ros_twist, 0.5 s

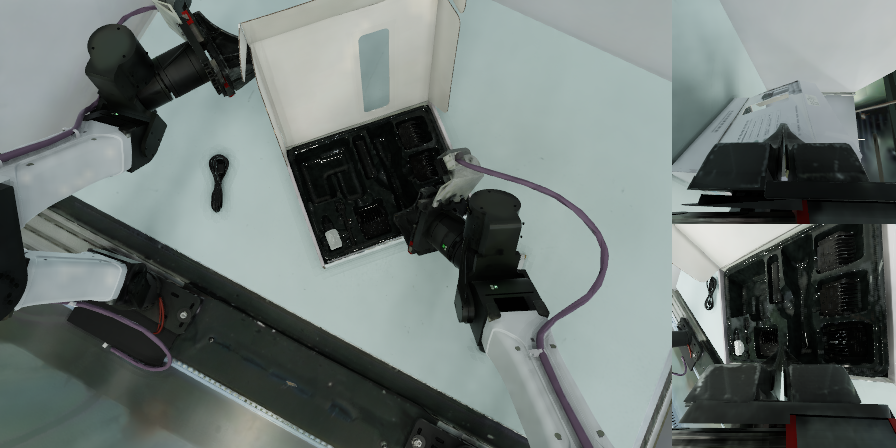R 309 -29 72, 35 71 -61, 63 -66 -41, 0. L 398 241 211, 85 -52 -4, 3 -3 100, 0. Camera 148 3 757, 14 8 -99, 46 -89 0

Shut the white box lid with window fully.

right_twist: {linear: {x: 0.005, y: 0.010, z: 0.086}, angular: {x: -0.01, y: 0.01, z: -0.01}}
right_gripper: {position: 0.000}
left_twist: {linear: {x: -0.080, y: -0.084, z: 0.038}, angular: {x: 0.12, y: 0.18, z: -0.03}}
left_gripper: {position: 0.000}
